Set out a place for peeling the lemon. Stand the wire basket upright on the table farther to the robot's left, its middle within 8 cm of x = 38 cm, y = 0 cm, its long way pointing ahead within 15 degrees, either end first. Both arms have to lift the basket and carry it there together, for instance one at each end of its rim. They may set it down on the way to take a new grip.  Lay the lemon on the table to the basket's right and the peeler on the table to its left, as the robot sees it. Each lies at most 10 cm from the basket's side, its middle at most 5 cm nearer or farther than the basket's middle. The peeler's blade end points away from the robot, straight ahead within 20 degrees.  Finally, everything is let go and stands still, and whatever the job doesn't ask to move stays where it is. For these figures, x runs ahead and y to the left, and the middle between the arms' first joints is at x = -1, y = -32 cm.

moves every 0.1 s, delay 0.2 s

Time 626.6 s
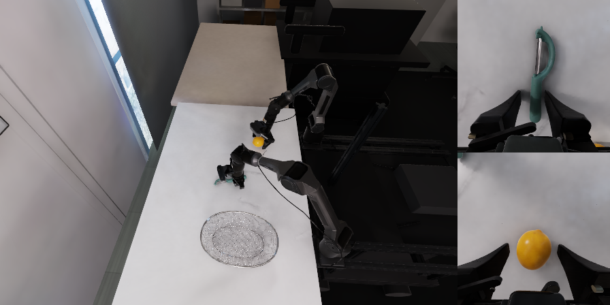C552 R542746461476596488454500589092 L509749402495600505473493596045

hold
R500500500500500500460 L500500500500501500460
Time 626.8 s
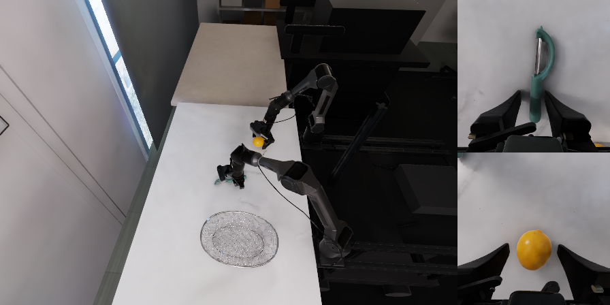C552 R542746461476596488454500589092 L509749402495600505473493596045

R500499500499500500460 L500499500500501500460
R500499500499500500460 L500499500500500500470
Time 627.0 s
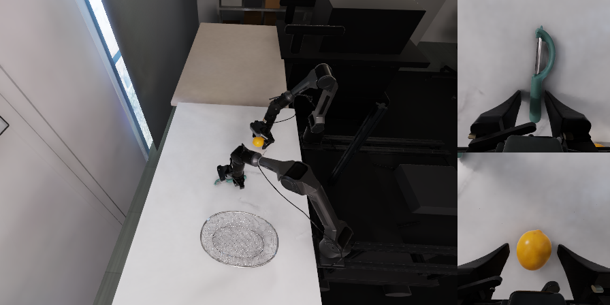C552 R542746461476596488454500589085 L509749402495600505473493596038

R500499500500500500460 L500499500500500500480
R500499500500500500460 L500499500500500500480
